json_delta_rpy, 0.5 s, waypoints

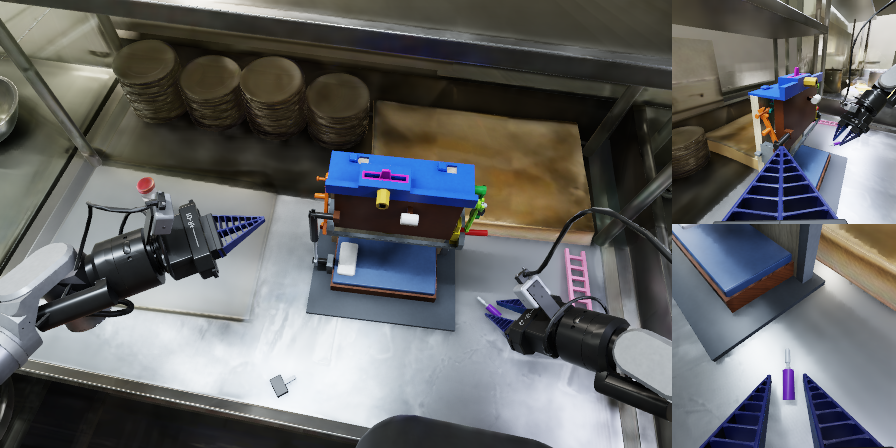R 454 -181 18, 44 61 -66, 82 -58 1, 34. L 432 238 247, 54 -84 6, -84 -54 0, 0. Camera 95 54 851, 50 10 -86, 19 -98 0

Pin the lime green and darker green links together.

{"right": {"position": {"x": -0.4, "y": -0.2, "z": -4.1}, "rotation": {"roll": -0.1, "pitch": 0.2, "yaw": -0.1}, "grip": 0.00}, "left": {"position": {"x": 0.1, "y": 0.1, "z": -0.2}}}
